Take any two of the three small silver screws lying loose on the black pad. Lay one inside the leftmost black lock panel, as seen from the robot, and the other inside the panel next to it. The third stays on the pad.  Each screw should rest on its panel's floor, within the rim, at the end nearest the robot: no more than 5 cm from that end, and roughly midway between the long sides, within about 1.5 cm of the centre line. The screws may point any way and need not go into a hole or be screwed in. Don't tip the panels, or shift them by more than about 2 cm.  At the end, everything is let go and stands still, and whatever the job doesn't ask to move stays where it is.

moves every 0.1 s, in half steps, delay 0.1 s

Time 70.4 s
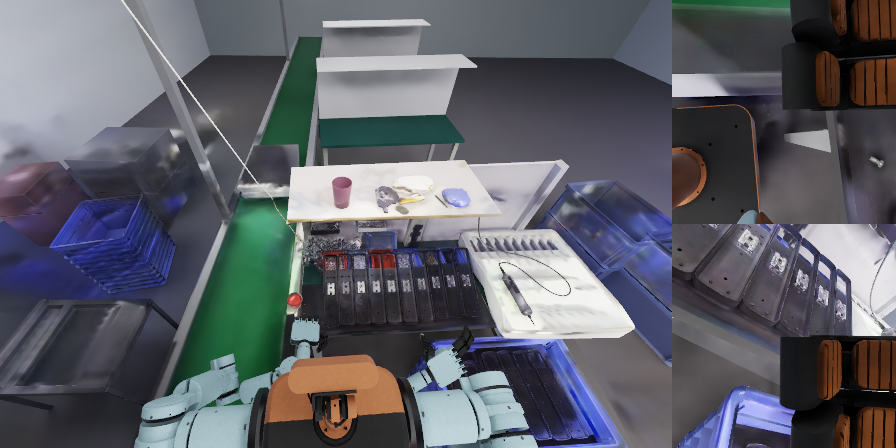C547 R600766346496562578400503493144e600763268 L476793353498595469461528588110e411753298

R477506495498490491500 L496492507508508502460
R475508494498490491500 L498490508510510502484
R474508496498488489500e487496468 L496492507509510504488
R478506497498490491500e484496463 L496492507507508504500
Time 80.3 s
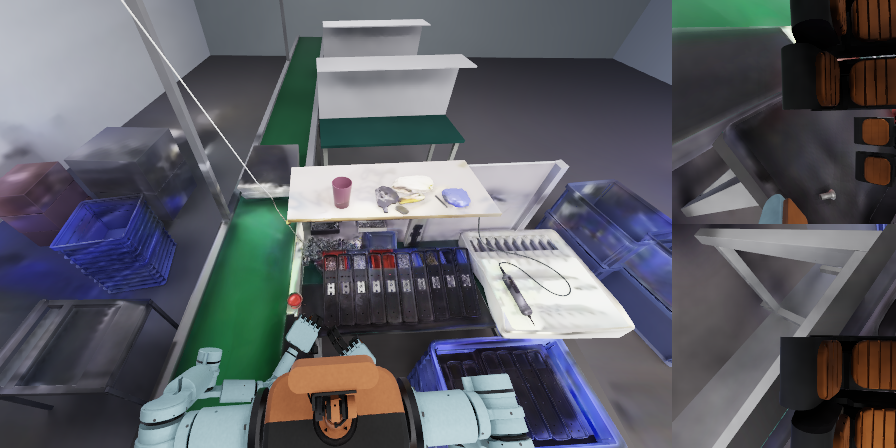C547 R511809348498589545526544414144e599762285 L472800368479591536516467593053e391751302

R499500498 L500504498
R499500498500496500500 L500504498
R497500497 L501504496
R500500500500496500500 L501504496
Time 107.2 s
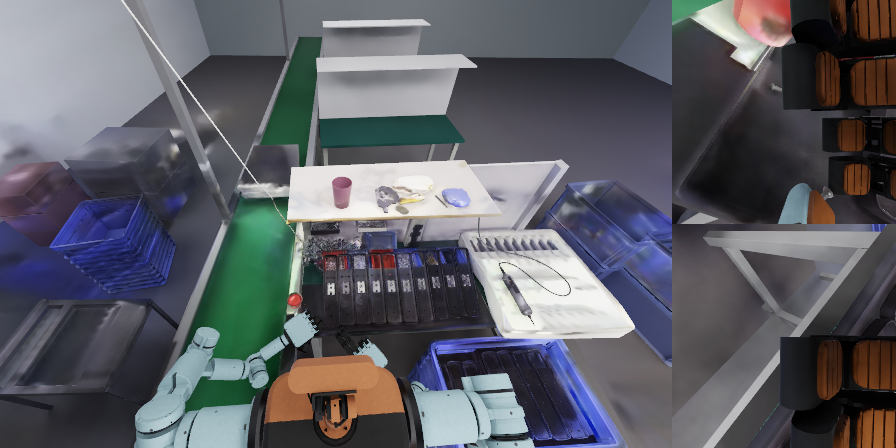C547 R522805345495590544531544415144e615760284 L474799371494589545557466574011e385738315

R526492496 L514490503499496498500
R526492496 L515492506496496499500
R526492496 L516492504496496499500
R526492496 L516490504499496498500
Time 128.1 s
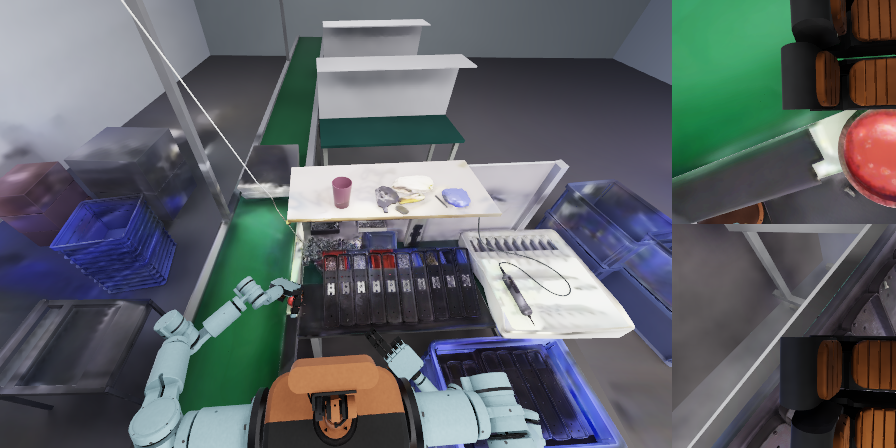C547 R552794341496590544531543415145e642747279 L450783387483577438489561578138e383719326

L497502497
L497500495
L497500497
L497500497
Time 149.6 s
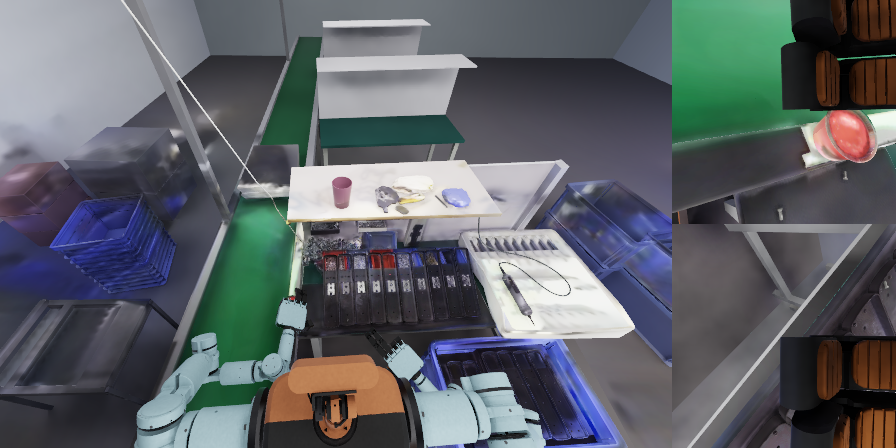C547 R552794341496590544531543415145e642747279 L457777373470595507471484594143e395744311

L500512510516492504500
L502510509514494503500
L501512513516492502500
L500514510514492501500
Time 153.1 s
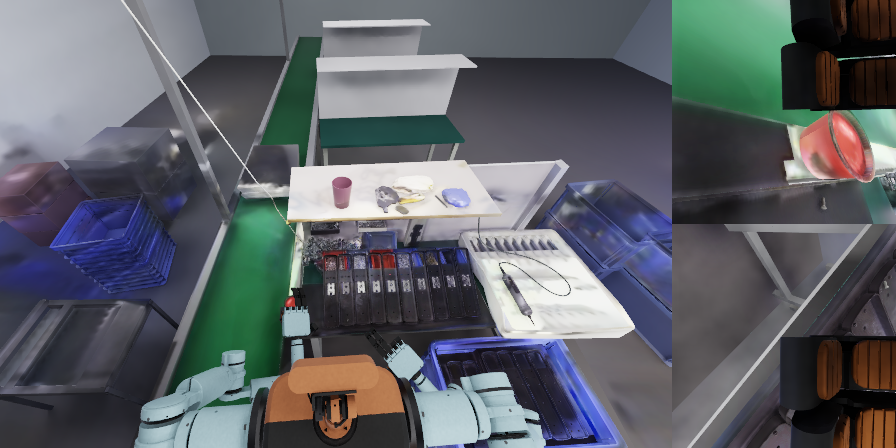C547 R552794341496590544531543415145e642747279 L456789380465589530459457580143e415751301

L498506500
L498506501
L500506502
L500504500
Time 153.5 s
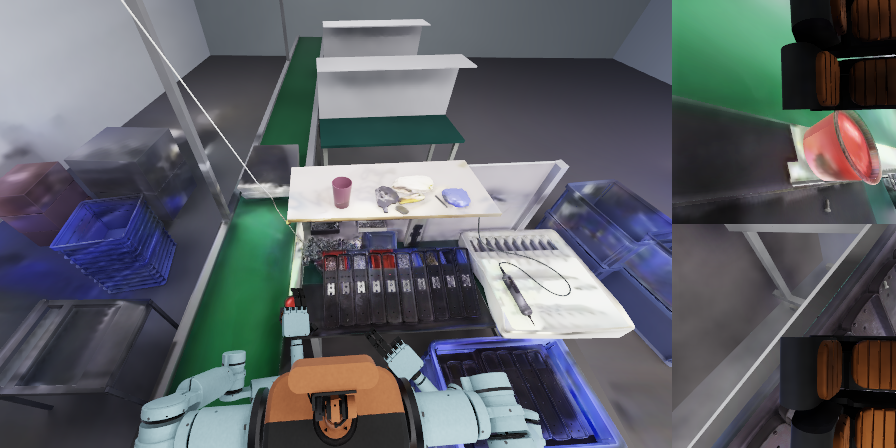C547 R552794341496590544531543415145e642747279 L456790381465589530459457580143e415752300

L500504500
L498506501
hold
L500502500
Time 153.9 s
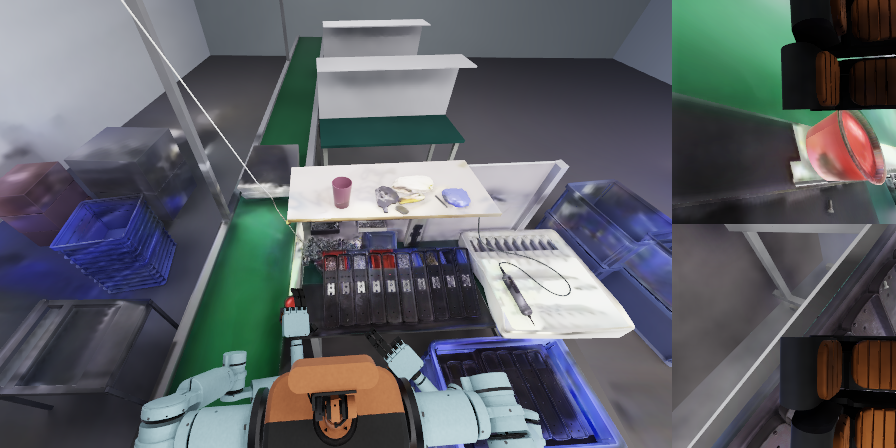C547 R552794341496590544531543415145e642747279 L456791381465589530459457580143e416752300

L500504500
L500506500
L500504500
L500504500
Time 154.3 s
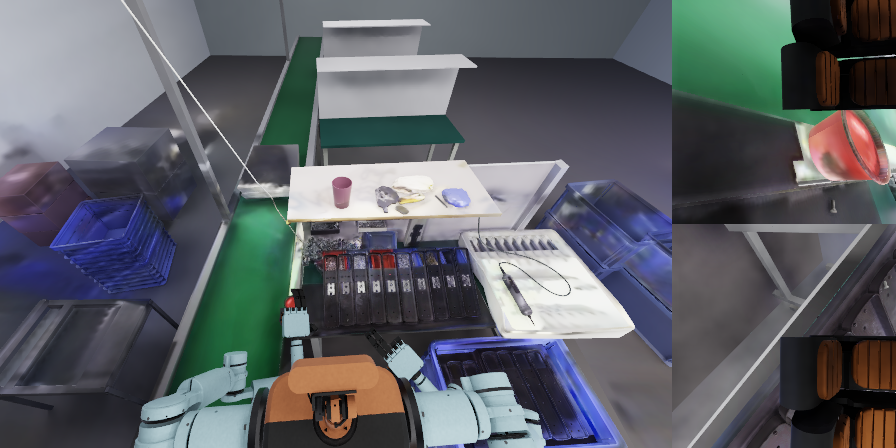C547 R552794341496590544531543415145e642747279 L456792381465589530459457580143e417752300

L500504500
hold
hold
hold
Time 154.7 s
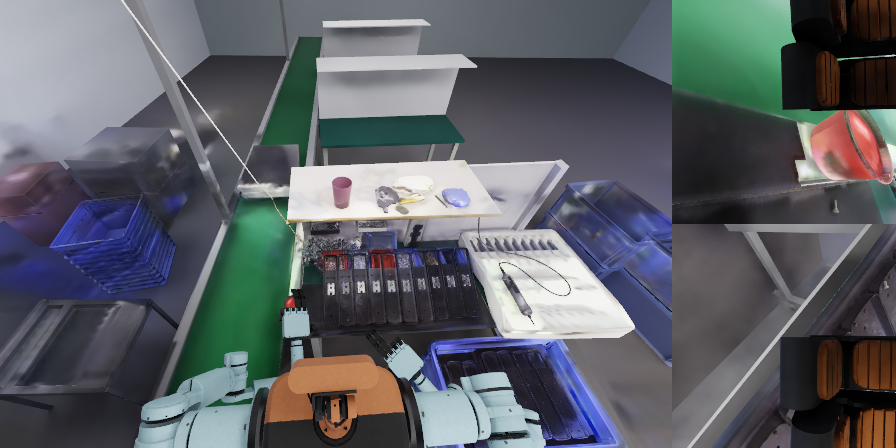C547 R552794341496590544531543415145e642747279 L456792381465589530459456580143e417752300

hold
hold
L500502500
L500506500
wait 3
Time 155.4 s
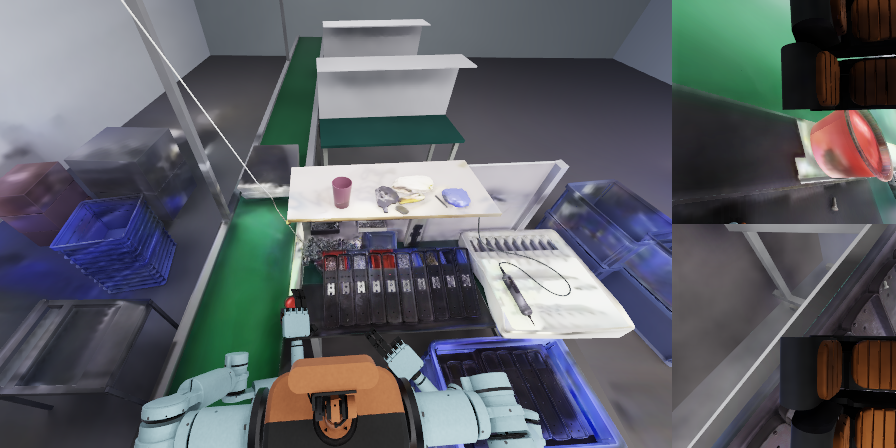C547 R552794341496590544531543415145e642747279 L456793381466589531459456580143e417752299

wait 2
L498496500
L496492499
L497494497
L497500497
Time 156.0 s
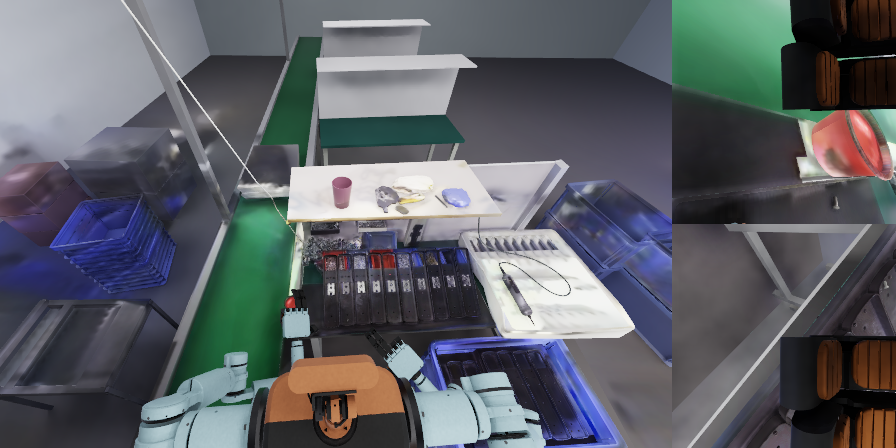C547 R552794341496590544531543415145e642747279 L456792380466589530459457580143e417752299

L497502497
L497500497
L497500497
L497500497
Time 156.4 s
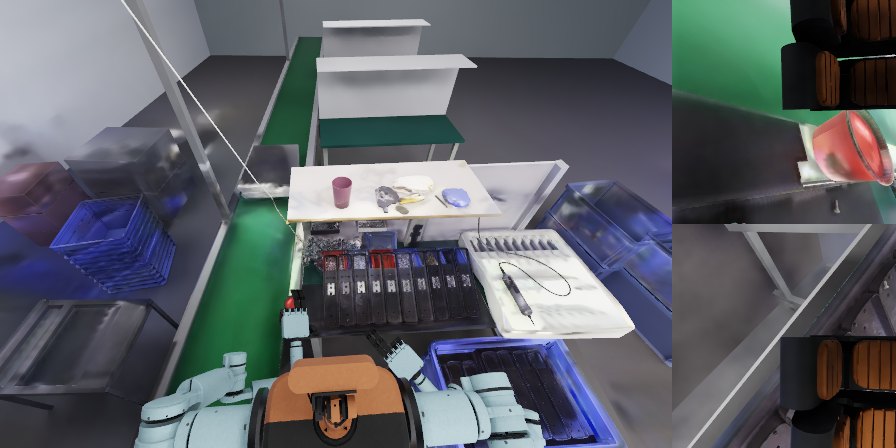C547 R552794341496590544531543415145e642747279 L455792380466589530459457580143e416752299

hold
L500500500
L500504500
L500504500
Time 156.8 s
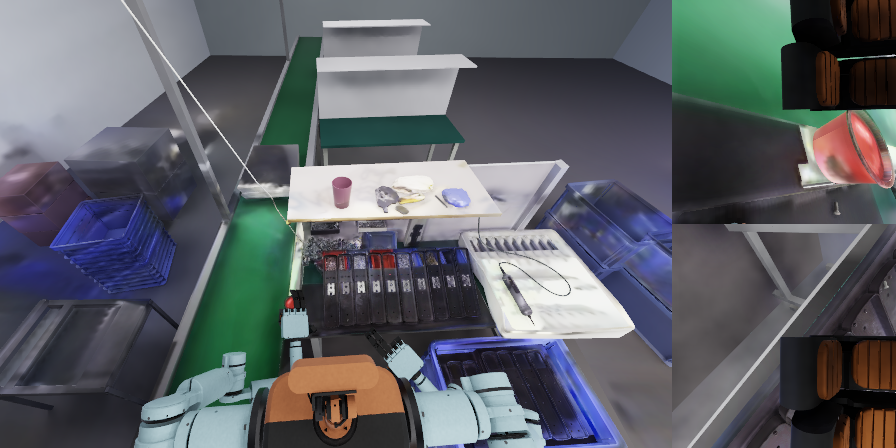C547 R552794341496590544531543415145e642747279 L455792380465589530459457580143e415752299

L500504500
L500504500
L500504500
hold
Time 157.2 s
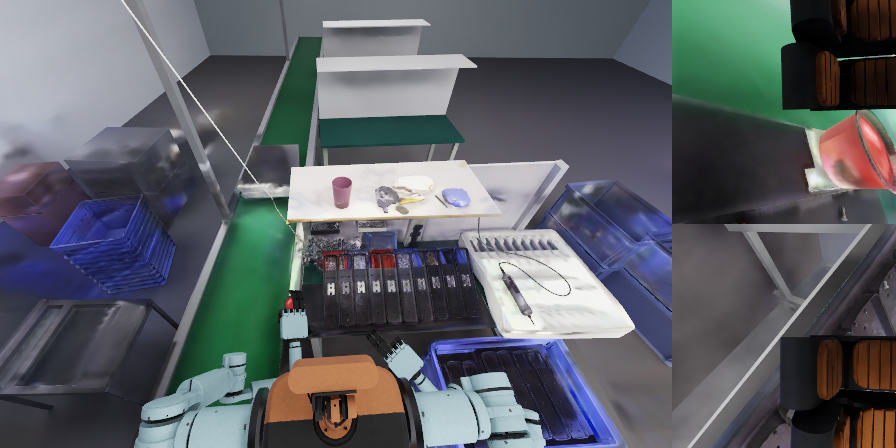C547 R552794341496590544531543415145e642747279 L454794380465589530458457580143e416752299

hold
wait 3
L507500506
L512498509
L515498514500514500500
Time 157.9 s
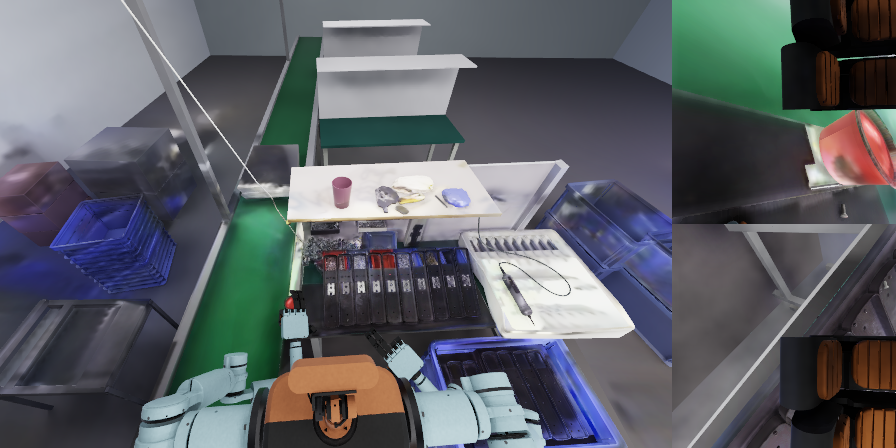C547 R552794341496590544531543415145e642747279 L455794380465589530459457580143e415752300

L517500516502530500500
L515500516502532500500
L515498516500532502500
L517498516500534502500
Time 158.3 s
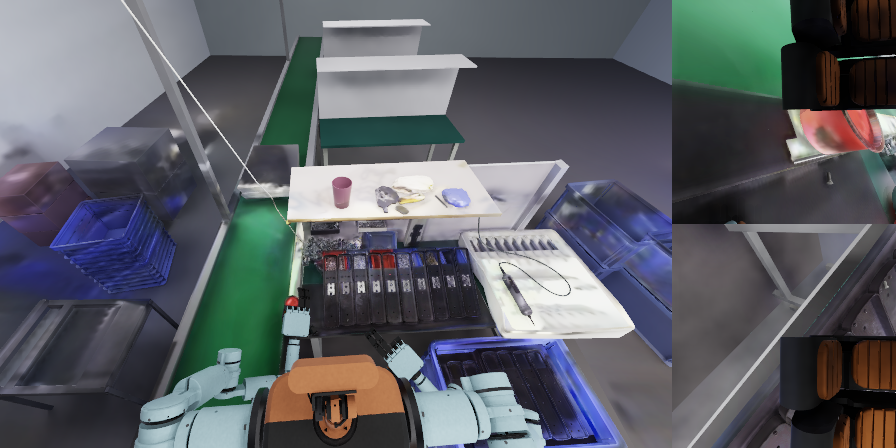C547 R552794341496590544531543415145e642747279 L461794383474589537479457588143e407750304

L515498516502534500500
L516498512502532500500
L518500510500532500500
L518500510501532502500
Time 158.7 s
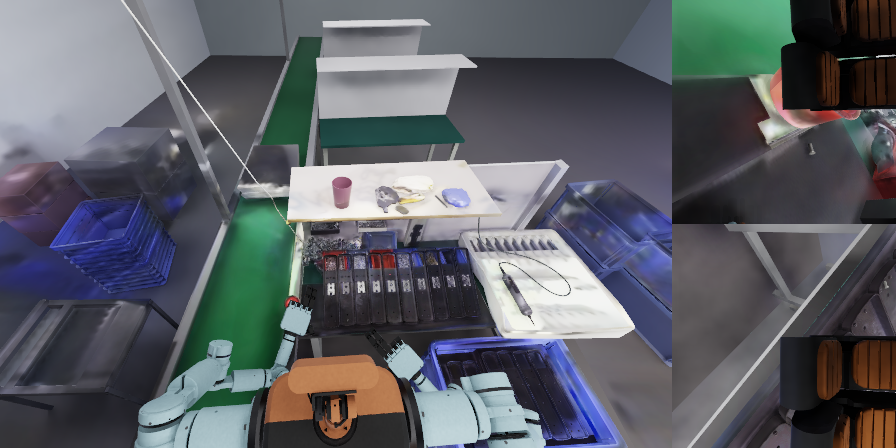C547 R552794341496590544531543415145e642747279 L465794386486589543502457590144e398747309

L519498508501534502500
L519498506501532502500
L515498508501528502500
L509500504502520500500
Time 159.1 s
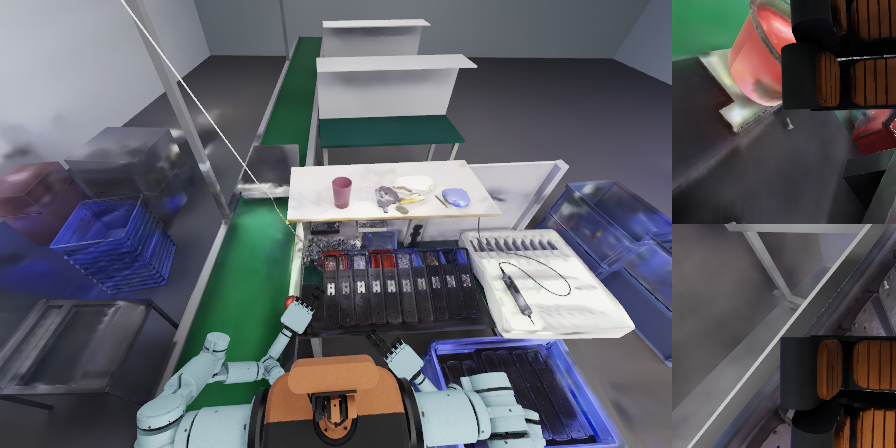C547 R552794341496590544531543415145e642747279 L470793387497589545524457587144e395742313

L509500504501518502500
L516500502500522502500
L514498503502520500500
L512498501502518500500
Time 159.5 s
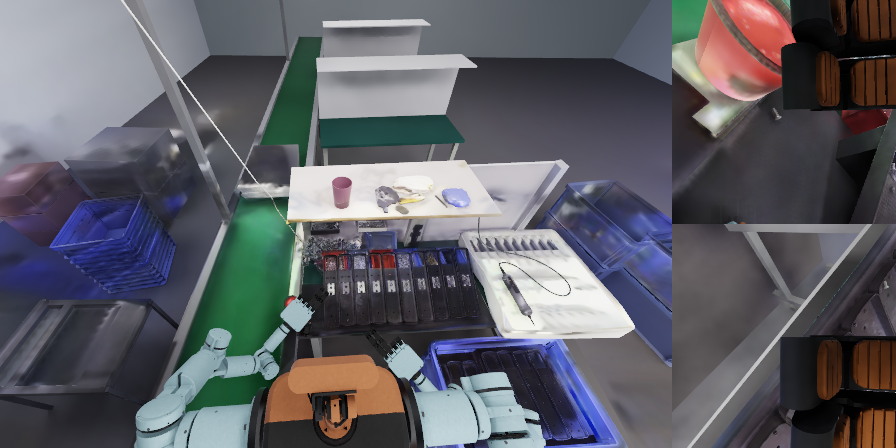C547 R552794341496590544531543415145e642747279 L472794387503589545537457582144e395740316

L510500500501516502500
L510500500502516500500
L508500500502514500500
L506500499501508502500
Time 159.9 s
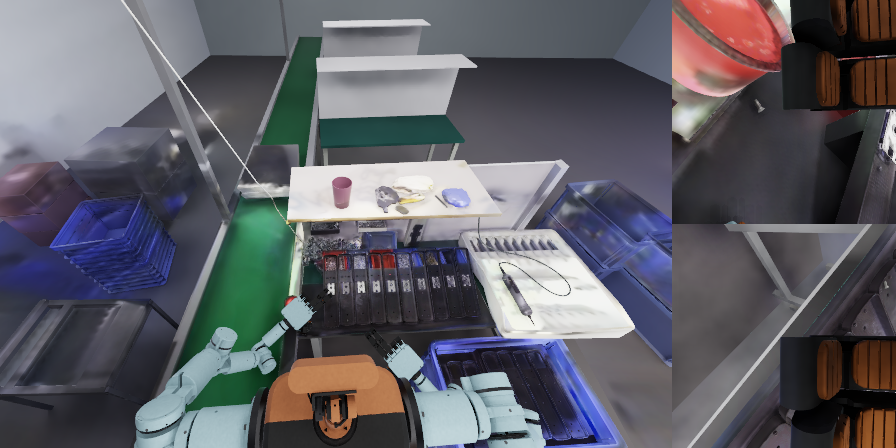C547 R552794341496590544531543415145e642747279 L474793388509588546547456577144e398739317

L502494500
L495492503
L492484500
L491476496
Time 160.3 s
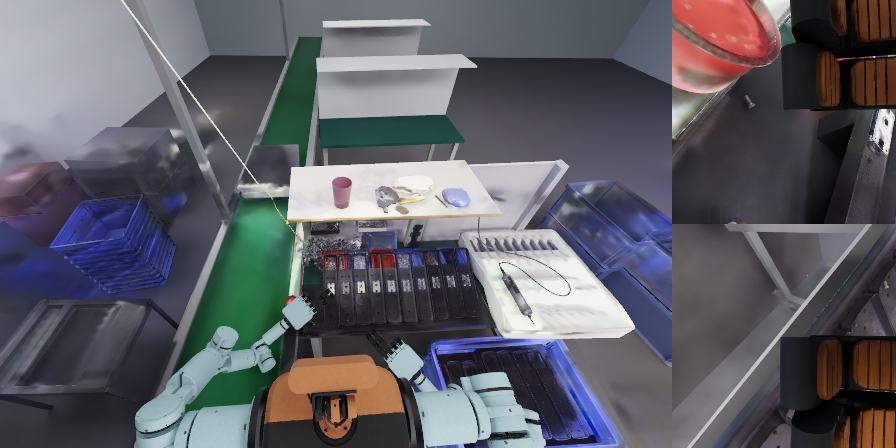C547 R552794341496590544531543415145e642747279 L475792387509588546548456576144e398738318

L492482498
L496494501
hold
hold
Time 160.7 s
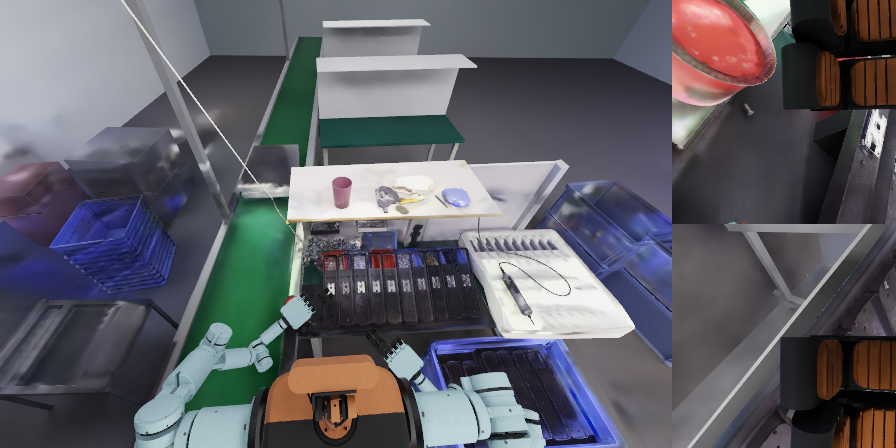C547 R552794341496590544531543415145e642747279 L474790386509588546549456575144e393736319

hold
L499500496500486500500
L498500489500470500500
L501496486496468499500
L501498486496468499500
L499500485498468500500
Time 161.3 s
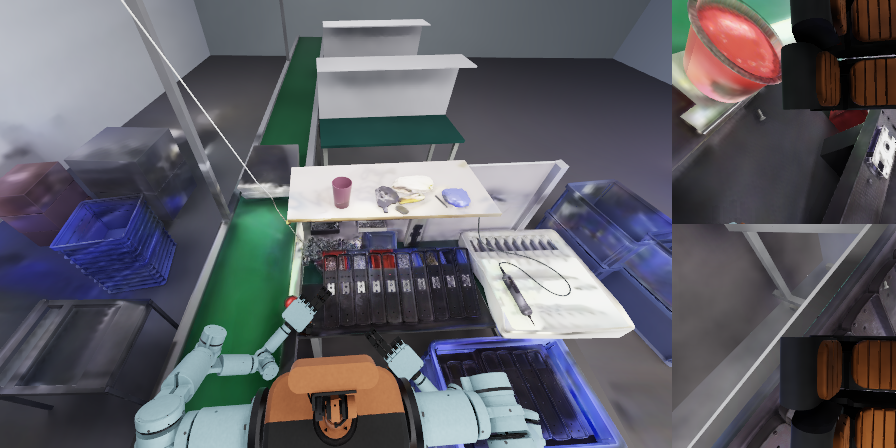C547 R552794341496590544531543415145e642747279 L473789385496588547530456585144e392739316

L500502484497468497500
L501500486499468498500
L501500486498470500500
L502502490496484499500
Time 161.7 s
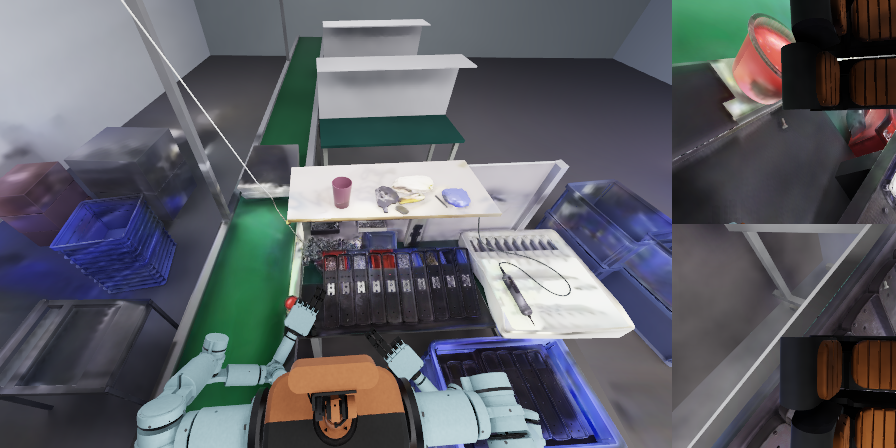C547 R552794341496590544531543415145e642747279 L471789383483588544508457590143e397745311

L504500491498484500500
L500498492500476500500
L502502490498480500500
L500502492498482500500
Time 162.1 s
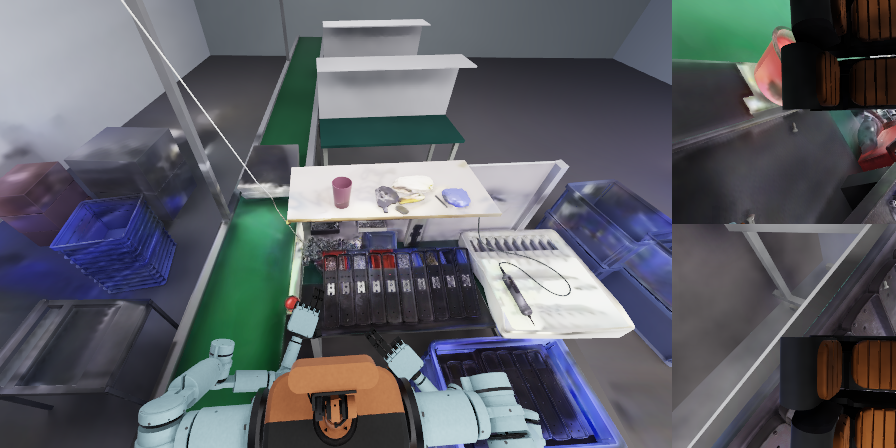C547 R552794341496590544531543415145e642747279 L471789381478588541497457590143e402748308

L500500492500482500500
L502500492500484500500
L501500494498486500500
L501500496498486500500
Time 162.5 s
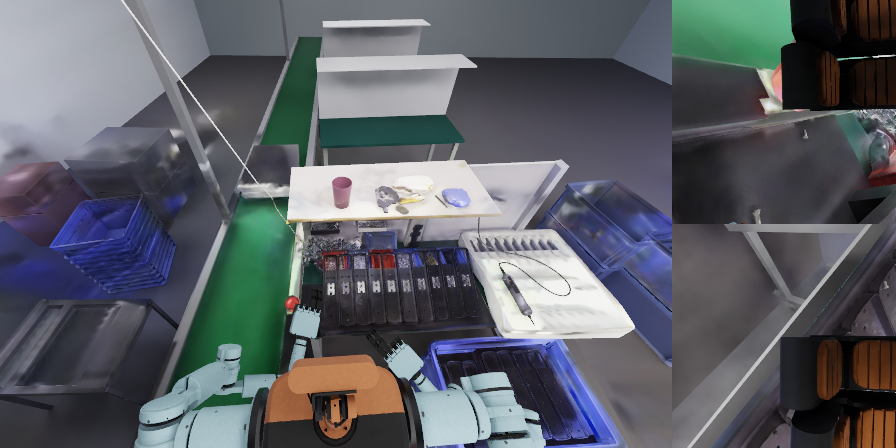C547 R552794341496590544531543415145e642747279 L471789380472589537484458589143e410750304

L501500494500486500500
L501500494500488500500
L501500494500488500500
L501500494500488500500
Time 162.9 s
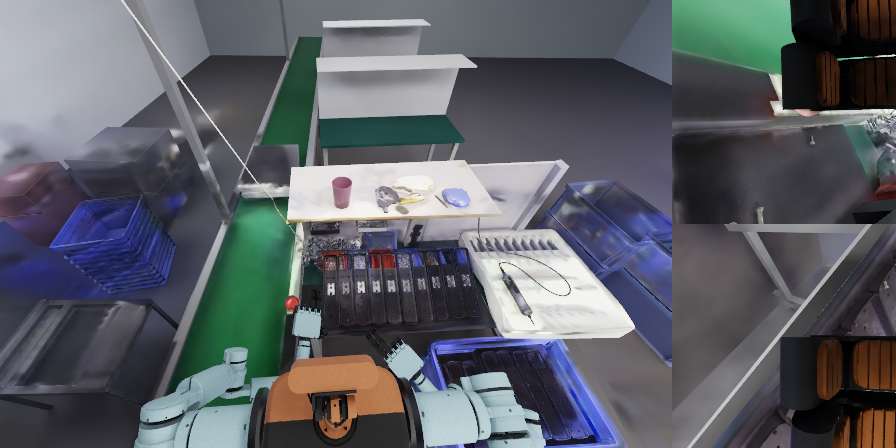C547 R552794341496590544531543415145e642747279 L471789379468589534475458587143e416750302

L501500496500492500500
L500502500
L500504502
L500504502
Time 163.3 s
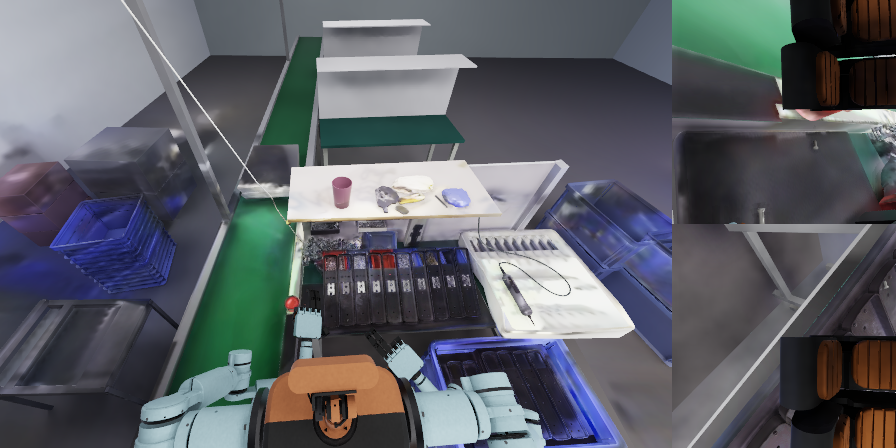C547 R552794341496590544531543415145e642747279 L471789378467588533471458586143e420750301

L500504502
L500502502
hold
hold
